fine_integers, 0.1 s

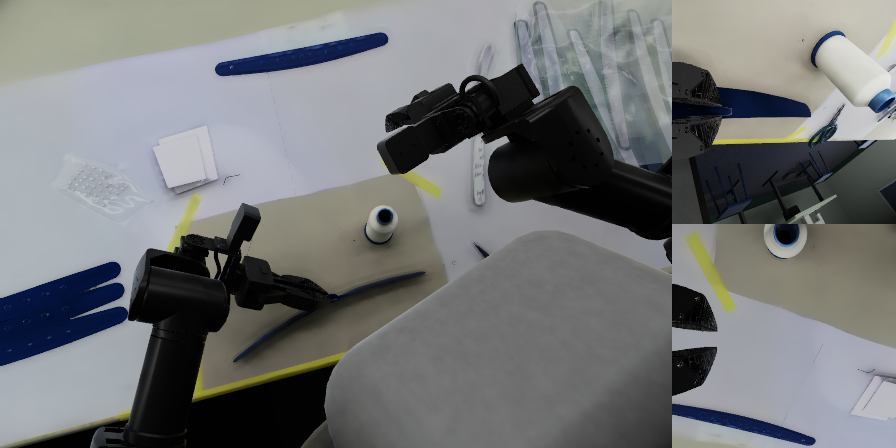R 445 -131 173, 37 25 -90, 88 23 42, 14. L 229 62 40, -41 -79 -46, -70 -6 72, 9. Camera 155 63 860, 24 -8 -97, -30 -95 0
44470,-13094,17311,17445,23426,6421,1438,22931,6196,4041,17418,-10796,979,881

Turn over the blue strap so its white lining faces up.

44458,-13096,17305,17456,23419,6412,1522,24459,6255,3752,17459,-10832,1055,0
